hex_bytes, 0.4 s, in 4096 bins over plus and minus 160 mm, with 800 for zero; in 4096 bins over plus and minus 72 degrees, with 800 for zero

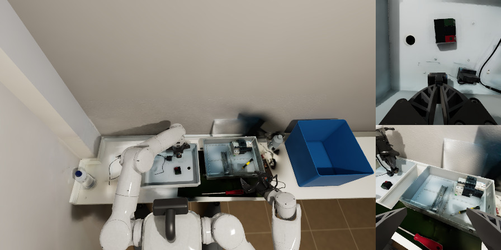R 337 1081 366, -37 58 73, 90 2 44, 89. L -53 1240 573, 0 100 0, -99 0 -13, 9. Camera 1341, 1 84 54, 100 -1 0

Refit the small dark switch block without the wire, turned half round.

80080080080080080001E7F580A7F87FE7FCC1BFFF
